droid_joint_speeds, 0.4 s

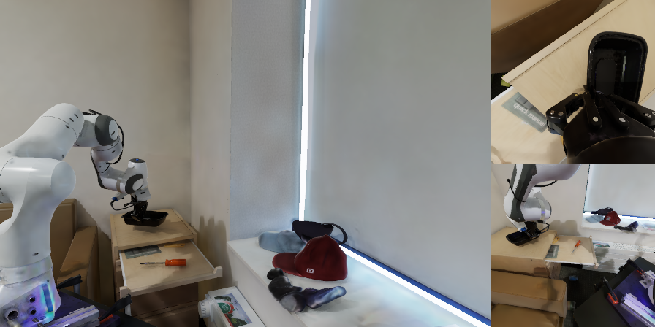R joints 28 55 -2 -84 18 156 82, 698 354 66, 22 23 -95, 92 27 28, 11. Camera -376 -806 558, 88 45 -12, 46 -89 1

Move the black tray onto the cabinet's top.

[0.01, 0.42, -0.04, 0.66, -0.05, -0.24, 0.12, 1.00]
